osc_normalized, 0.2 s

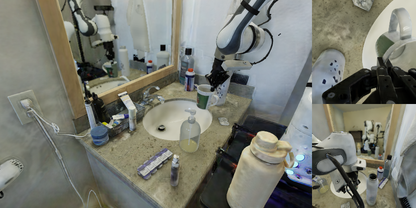R 369 -197 139, 11 -2 -99, 56 83 5, 5. Camera 127 584 497, 54 -68 -50, -79 -62 -1

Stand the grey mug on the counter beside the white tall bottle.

[-0.034, -0.024, 0.004, -0.006, -0.002, -0.011, 1.00]
